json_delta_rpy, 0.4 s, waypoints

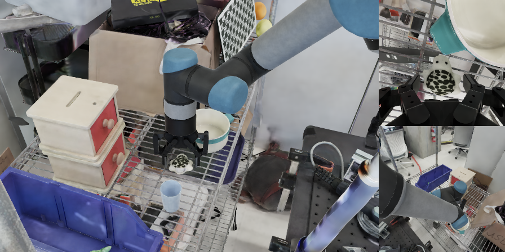R 627 -41 15, -5 13 -99, -95 -33 0, 68. Camera 370 570 741, 27 -69 -67, -93 -36 0

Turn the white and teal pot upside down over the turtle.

{"arm": {"position": {"x": -0.4, "y": -16.8, "z": 69.1}, "rotation": {"roll": 0.5, "pitch": -2.3, "yaw": 3.8}}}
